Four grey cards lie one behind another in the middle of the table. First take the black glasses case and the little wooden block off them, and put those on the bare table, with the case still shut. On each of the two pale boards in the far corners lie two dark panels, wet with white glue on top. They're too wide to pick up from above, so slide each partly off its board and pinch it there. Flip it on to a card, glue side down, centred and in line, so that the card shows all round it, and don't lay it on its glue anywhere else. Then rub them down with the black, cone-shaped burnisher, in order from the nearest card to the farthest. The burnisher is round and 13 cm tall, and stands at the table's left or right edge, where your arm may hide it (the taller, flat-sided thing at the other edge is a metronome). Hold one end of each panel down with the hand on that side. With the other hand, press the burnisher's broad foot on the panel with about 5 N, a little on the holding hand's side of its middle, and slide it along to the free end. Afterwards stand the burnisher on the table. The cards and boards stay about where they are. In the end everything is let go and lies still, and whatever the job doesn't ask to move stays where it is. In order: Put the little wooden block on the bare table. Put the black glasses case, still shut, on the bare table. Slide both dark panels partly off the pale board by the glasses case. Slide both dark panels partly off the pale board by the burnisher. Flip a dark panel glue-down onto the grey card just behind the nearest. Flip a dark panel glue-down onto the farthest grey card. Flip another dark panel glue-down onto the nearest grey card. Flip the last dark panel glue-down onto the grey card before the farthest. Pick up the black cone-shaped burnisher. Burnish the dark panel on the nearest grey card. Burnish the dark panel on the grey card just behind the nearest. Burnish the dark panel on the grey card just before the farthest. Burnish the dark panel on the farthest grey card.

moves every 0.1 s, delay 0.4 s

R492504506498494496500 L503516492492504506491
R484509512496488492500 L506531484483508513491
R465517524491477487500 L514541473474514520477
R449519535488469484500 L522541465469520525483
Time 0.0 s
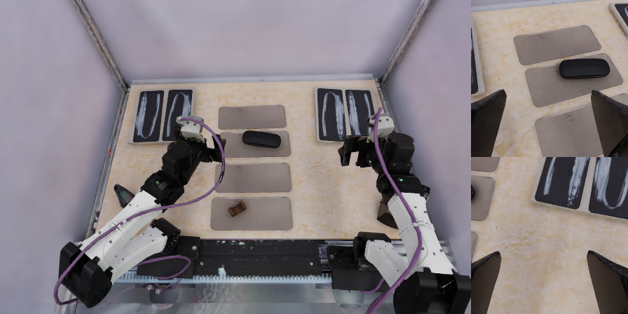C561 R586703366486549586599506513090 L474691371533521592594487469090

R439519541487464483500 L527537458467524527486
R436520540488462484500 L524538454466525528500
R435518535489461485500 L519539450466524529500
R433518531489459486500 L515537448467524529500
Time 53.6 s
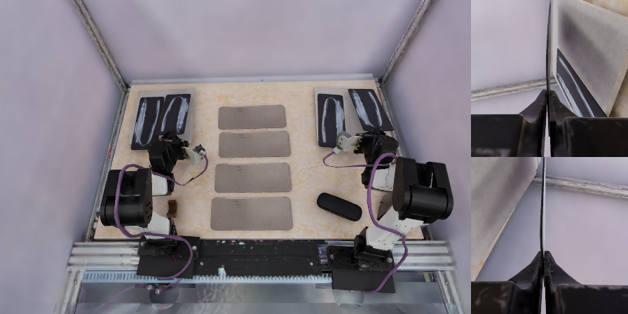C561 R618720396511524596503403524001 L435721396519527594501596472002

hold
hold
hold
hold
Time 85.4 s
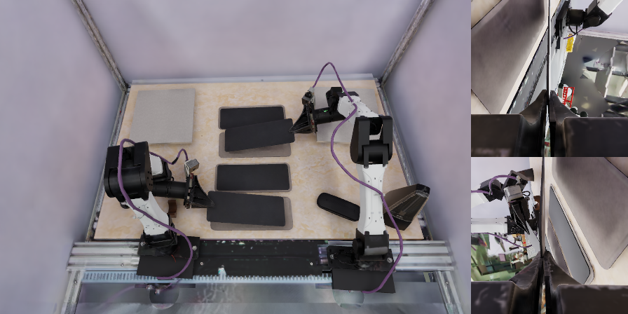C561 R541727399403525495525597501001 L475730330597524498524403499002

hold
hold
R500500500500500499514 L499500500500500500514
R500500500500500499506 L499500500500500500506
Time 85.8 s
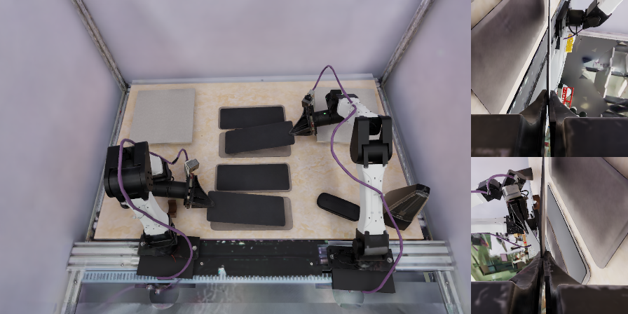C561 R542729398403525495525597499001 L475730330597524498524403500002

R500500501500500499506 L499500501500500500506
L499501501
R499501503 L500502503500499501500
R498502504501500499500 L502504505
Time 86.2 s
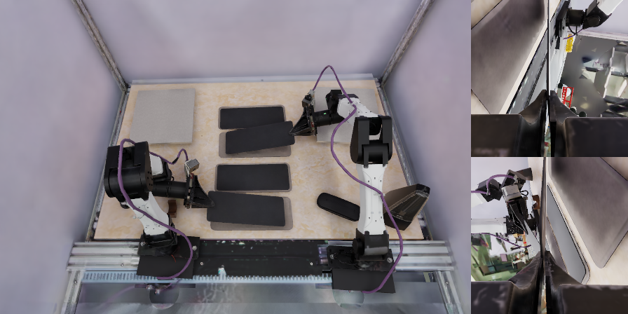C561 R542729398403525495525597499010 L475730330597524498524403500010

R495506504501500497500 L504507505499499503500
R493508504501501496500 L506510504499499504500
R494510503500501491500 L506512502499499508500
R494513499498501488500 L504514503500499512500
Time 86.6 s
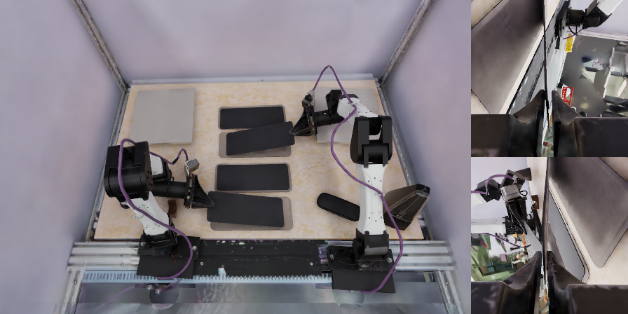C561 R542729398404526495526597499006 L475730330597524498524403501007

R495510498498500483505 L501514504500499517506
R495509498499500481505 L498515505500498521506
R496505498500499479506 L497512505499497522508
R497501499500500479500 L497510504499497523500
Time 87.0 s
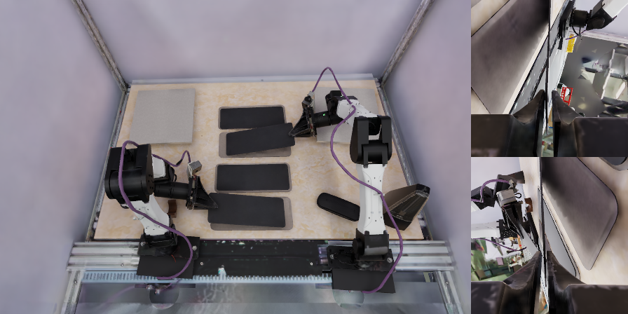C561 R542734399405532497532595498006 L477733329596529496529404504007

R496494500501500480500 L499505505500497521506
R495488503503500481500 L500503505501497519500
R492481505505500486500 L502501506503498514500
R491476506506500490500 L503500508503498510500
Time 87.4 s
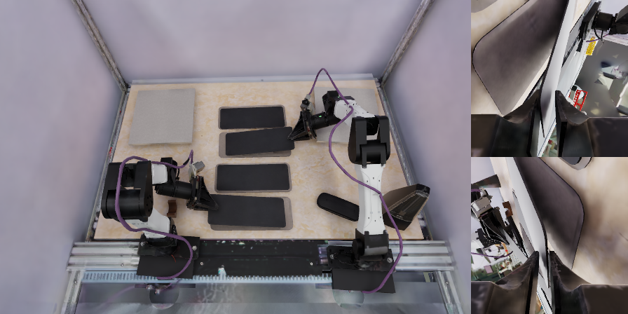C561 R542741398413549495549587496013 L477735329589546496546411503016

R490475505505500495500 L504500509503498506500
R490477505504500497500 L504500510504498503500
R491479505504500499500 L503499511505498501500
R491479504504500499500 L503499510505498501500
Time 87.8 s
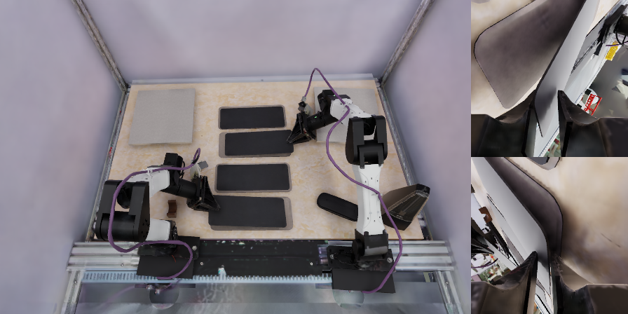C561 R542744398420560494560580496014 L478736328581558495558419502019

R492480503504500499500 L502499509505499501500
R492480503504500499500 L502499509505499500500
R492480503503500499500 L501499509505499500500
R492480503503500499500 L501499509505499500500
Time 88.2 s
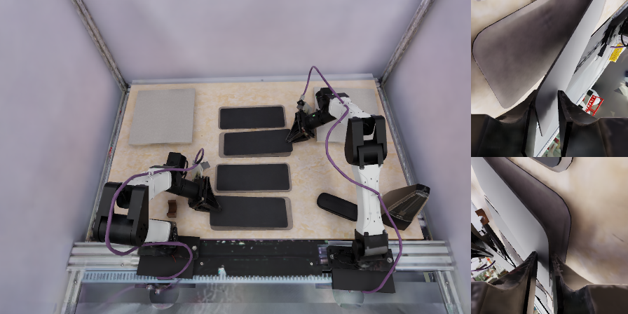C561 R541744398422562494562578497014 L478736328579561494561421503019

R493481503503500500500 L501499507504499500500
R495484504504500500500 L501499506503499500500
R499489504 L501499503
R501496502
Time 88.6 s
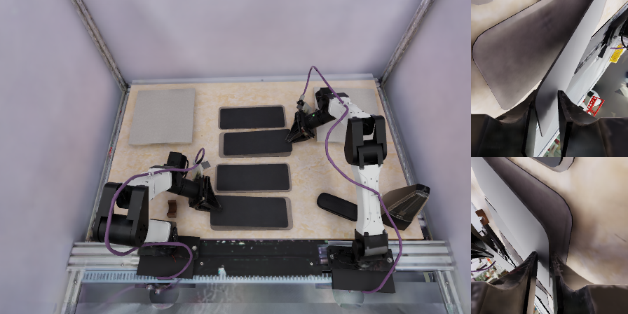C561 R540743398422563494563578496014 L479736328579561495561421502019

R502502501
R502504500
R502504500
R502504500
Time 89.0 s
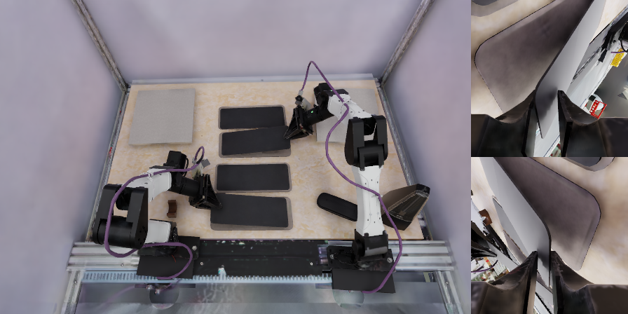C561 R538738399423563496563577499014 L479736330579561498561421501019

R502504500
R501504500
R501504500
R501504500
R501504500
R501503500499500500513 L501500501
R501503499499500500513 L502500502
R501503499499500500535 L504500501
R500503499499500500526 L505500502
R500503499499500500540 L505500502
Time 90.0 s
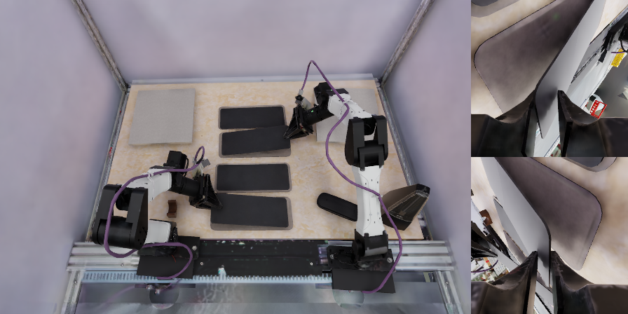C561 R538738399423563496563577500015 L479736330579561498561421500019

R500503499499499500524 L504501502
R500503499499499500524 L502501501
R500503499499499500509
R501502497499499500505
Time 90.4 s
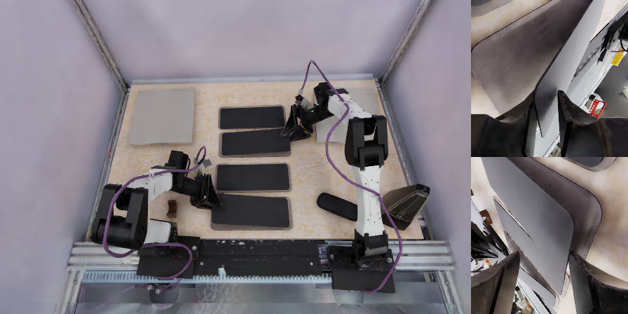C561 R538738399423563496563577500054 L480736330579561497561421500019

R502501496
R508497495499499500500
R513495494
R520486492498500499500 L500501500500500500524
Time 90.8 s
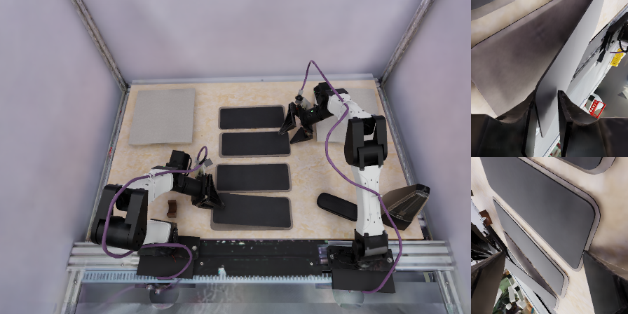C561 R538738399423563496563577499081 L481735330579561497561421500019

R524477492499501497500 L500500501500501500524
R515474480497503491460 L500500500500501500540
R504472469497504486460 L500500500500500500528
R489476449495506480460 L500500500500500500538
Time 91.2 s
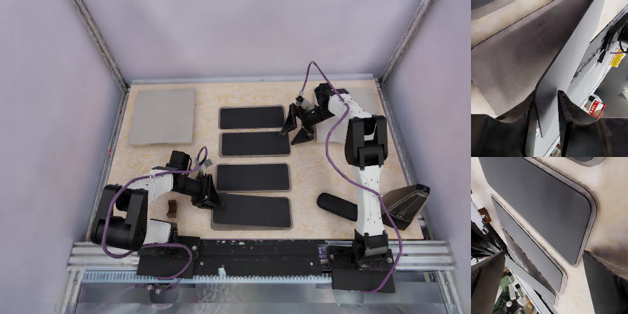C561 R541738398423563494564577498081 L481736330579561498561421501026

R475483437493507476460 L500500500500500500522
R469494429493509474462 L499500499500501500515
R472501428493512473480 L499500498
R481504428496516473500 L496500494499503500500
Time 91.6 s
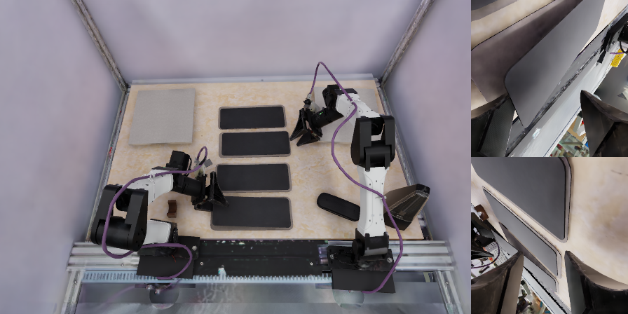C561 R546736392428569493569571490041 L481736330579561498561421501071

R488503431500520474500 L493499489497504501500
R492502432505520476500 L485493484495504501500
R493502432508521479500 L479487481493503501500
R495508441509517484500 L473472485496501502500
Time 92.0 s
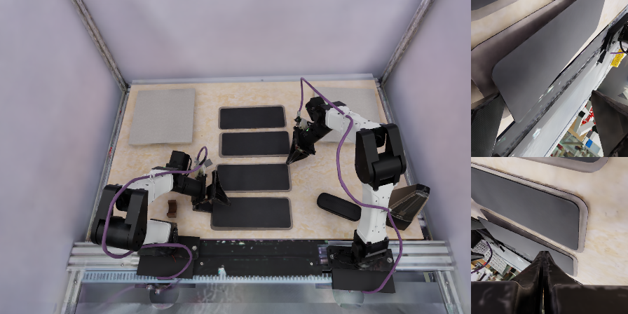C561 R536734363449585485585548480000 L481736330579561497561421500089

R498515449509513488500 L471460486500500502500
R501518471506510492500 L463449499511496506500
R504518486504507494500 L456445510519491510500
R503511499503505497500 L443453521525485516495
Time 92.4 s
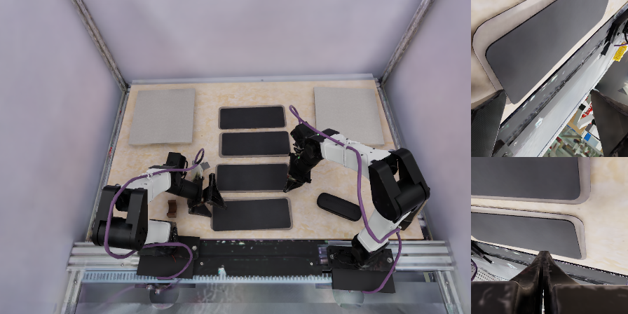C561 R533734336467594492591530472000 L476734326578563493563422503089

R501507503504504498500 L435463527528482521500
R501505501503503499500 L424479527526477526500
R502505500502502498500 L417490527525475529500
R503505498502502498500 L410493523523471533500
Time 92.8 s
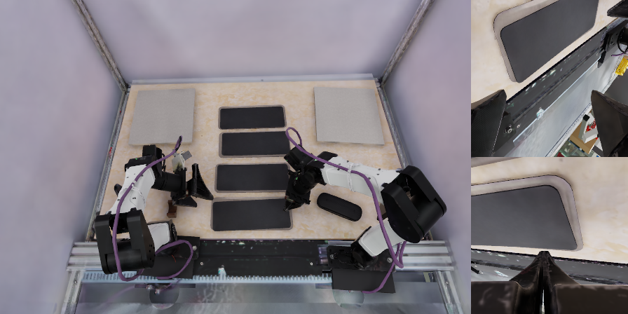C561 R533738328472596495592525469000 L465720333573567514568426496089

R503504498502501498500 L404492522522468537500
R503503498 L401484516520466541500
R501500500 L399480510519464543500
R499498502 L404483501514465539500
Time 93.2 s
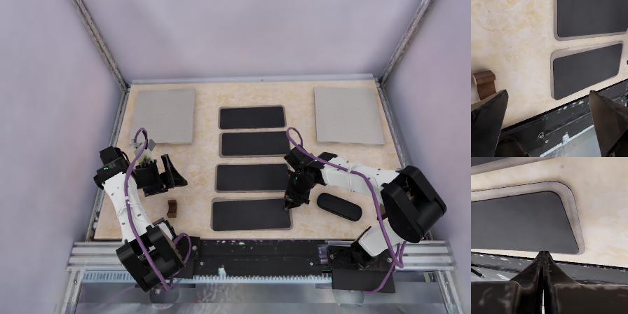C561 R532739329472596497591526467000 L438713342542573555585448504085

R499498501 L408485496512465536500
L429492494507473525500
L448497494505480517500
L467496496503487510500
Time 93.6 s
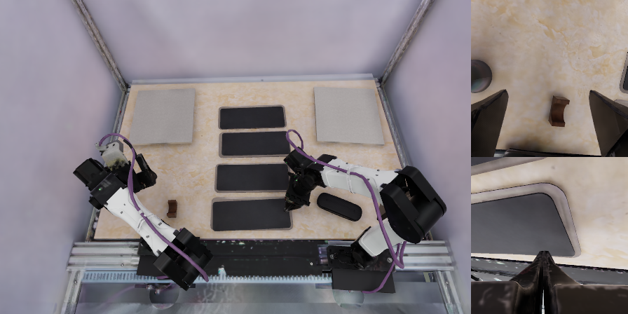C561 R533740328474596498591524467000 L415710345497568573594477525085

L479495499502492507500
L486495500502495505500
L489496500502496504500
L491497500502497503500
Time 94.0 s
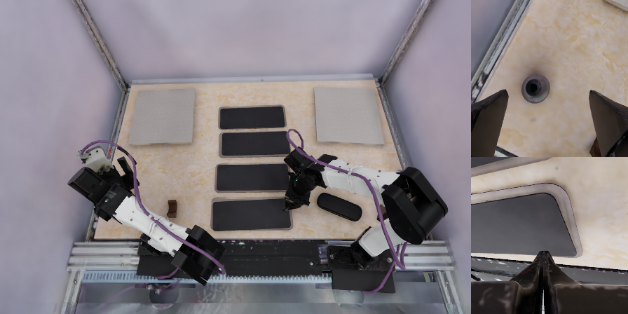C561 R533740328473596499591525467000 L396710343463559572588497548085

L492497500501497502500
L493497500501497502500
L494498500
L496498500
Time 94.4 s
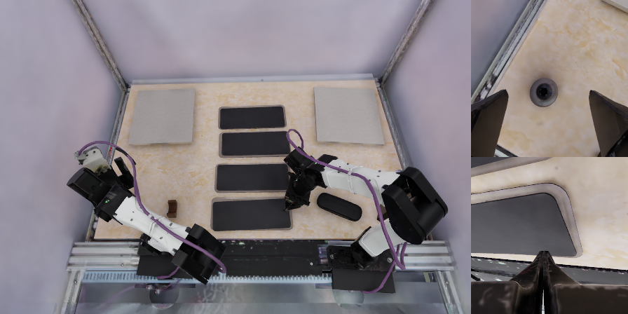C561 R533740328473596499591525467000 L394709343460558571587498549085

hold
hold
hold
hold
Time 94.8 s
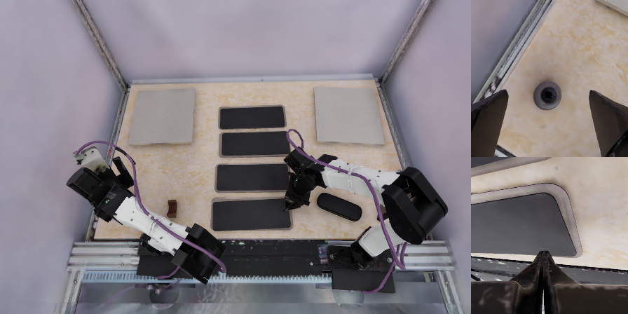C561 R533740328473596499591525467000 L393708343458556571586500551085

hold
L517505502498502491495
L532508503497504482495
R500500500 L551507512495509474485
L564501519494514470488
R495499502500502502500 L570507522492516470474
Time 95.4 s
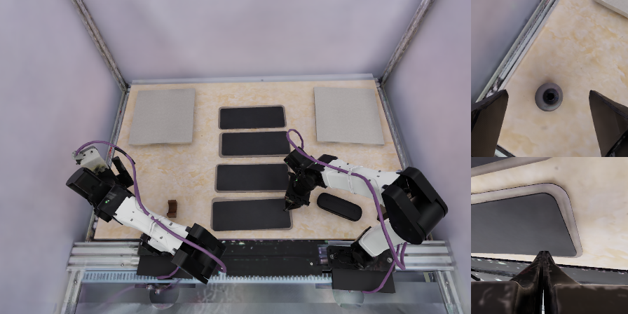C561 R533740328473596499591525467000 L392708343457556571585500552084

R490499503501504503500 L572518519490514470482
R474498499501505506500 L576527510484512471466
R459498494502505510500 L578530503480511472477
R445497489502504512500 L581523496475510475463
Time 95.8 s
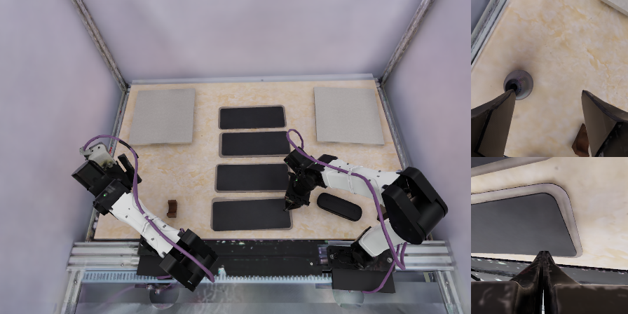C561 R533740328473596499591525467000 L407711349481567572589481541064

R438498486501505514500 L581516491472509477477
R434498485500505514500 L581506490471510483477
R432498486500505515500 L579496493473510487493
R430495487500505516500 L575500494476510492500
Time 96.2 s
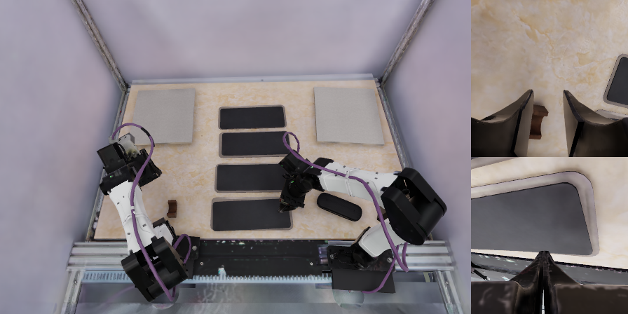C561 R526739326469595501590530467000 L428718354510577563589465530027

R428492489501505517500 L572511492477509495500
R430491492502504517500 L564529486478509499500
R434492493503503516500 L559538487481509501500
R452500498503503512500 L545538492487507502500
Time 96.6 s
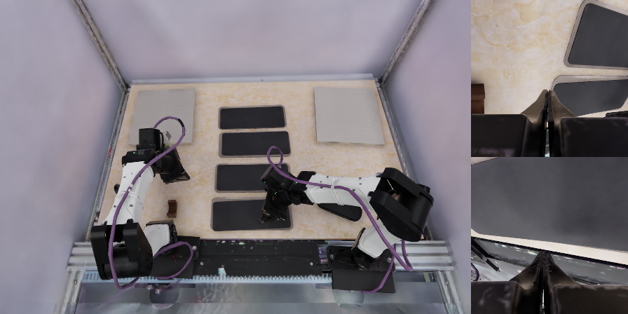C561 R510741317460592499587538468000 L455722352533588535587457524000

R468507502502503508500 L533537495491506502500
R481507507502503505500 L516530497495503501500
R487506508502503503500 L505527495497501501500
R490503507502503503500 L500519493497501501500
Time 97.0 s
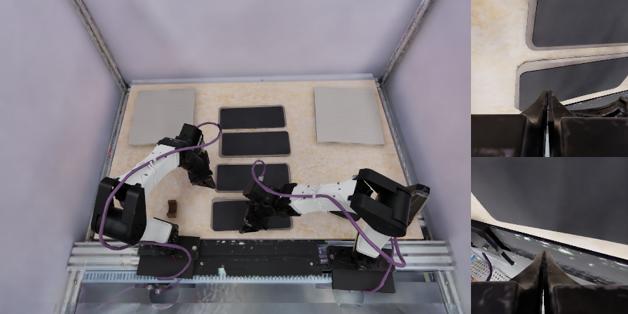C561 R494742310450587498583547469000 L475733347537593507590462521000

R491501506502502502500 L500512493
R492502506502502502500 L501506496
R493504506502502502500 L500505495
R493507506502502502500 L500506493497501501500
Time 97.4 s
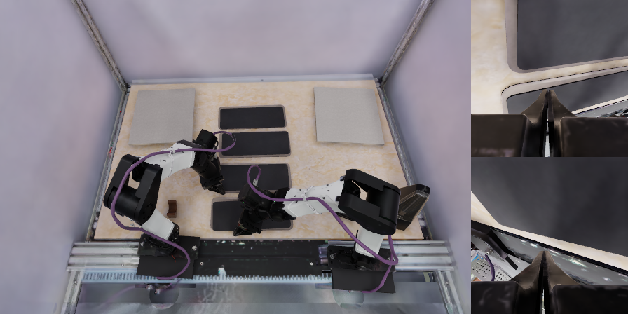C561 R490744309448585498581549468000 L481744346536593500591465521000

R494510505 L499508492497501502500
R496511504 L498508491496501502500
R497511504501502500500 L498507491496501502500
R496507504 L498505491496501502500
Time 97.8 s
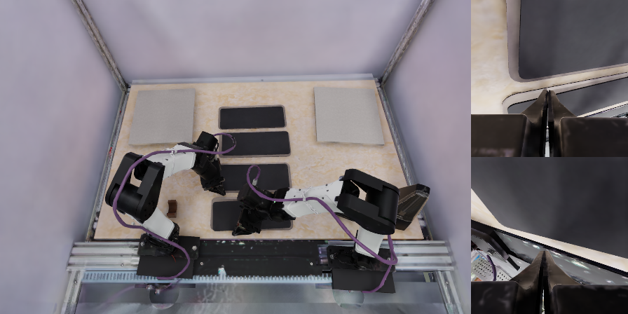C561 R489744309447585499581550468000 L481745347536593501591464520000

R495505505 L499503491497501502500
R495503505 L499502491497501502500
R495503505 L499502492497502501500
R495503505 L498501492497502501500
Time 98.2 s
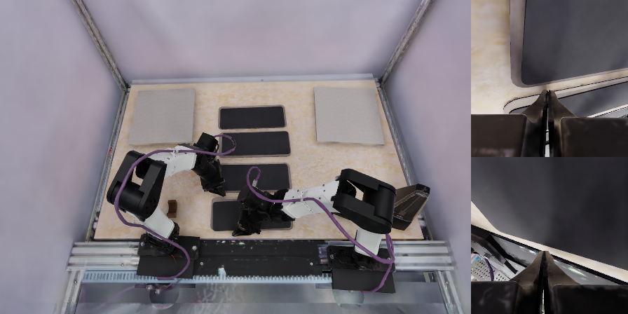C561 R489747309447585499581550468000 L481747346536593501591465521000

R495503505 L498501492497502501500
R496502504 L499501492497502501500
R496500503 L499501493497501501500
R497499502 L499501494
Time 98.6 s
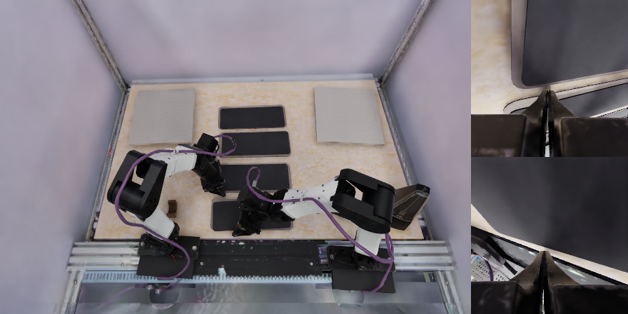C561 R489747309447585499581550468000 L481747346536593501591465521000

R498499501 L499500497
hold
hold
hold
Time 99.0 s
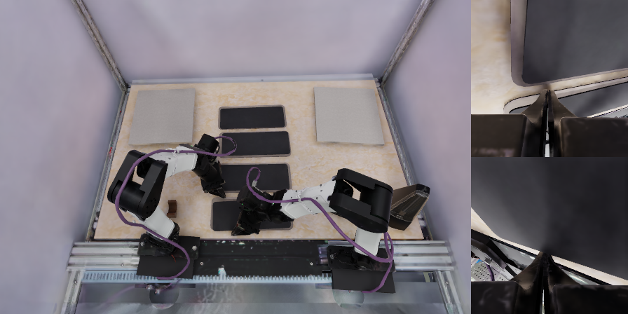C561 R488748310447585500580551467000 L481747345535594498592466521000

hold
hold
L500500502
L500501502
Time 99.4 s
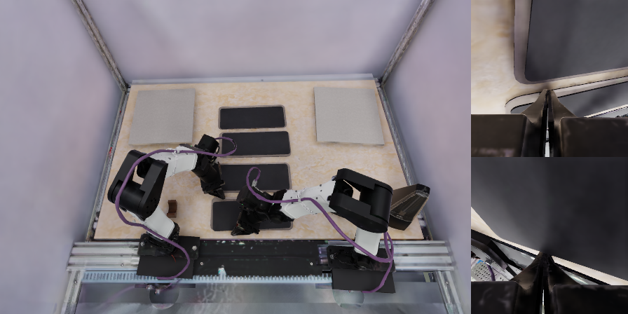C561 R488748310447584500580551467000 L480748344534594497592467521000

L499502503501500500500
L498504503501501501500
R499499501 L497505502501501502500
R499499502 L496506502501500503500
R499499504 L496506502501500503500
R499499506 L495506503501500503500
R500499508 L495505503501500503500
R501499509 L495505503501500503500
